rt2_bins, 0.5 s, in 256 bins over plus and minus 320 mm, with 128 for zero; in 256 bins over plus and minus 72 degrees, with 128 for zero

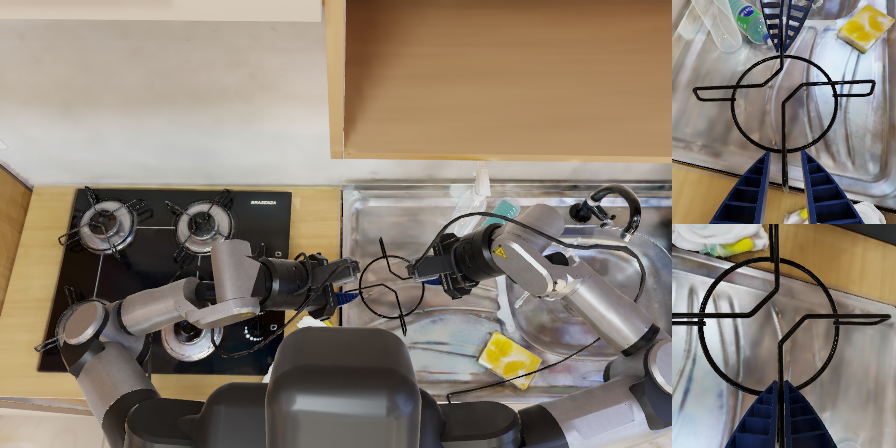R 335 -192 148, 5 47 -88, 96 21 16, 5. L 299 -43 174, 15 -69 -70, -98 -22 1, 25. Camera 23 -27 1203, 37 1 -93, 1 -100 -1

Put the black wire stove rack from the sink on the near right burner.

0 128 128 128 128 128 128 255 129 124 124 128 128 128 195
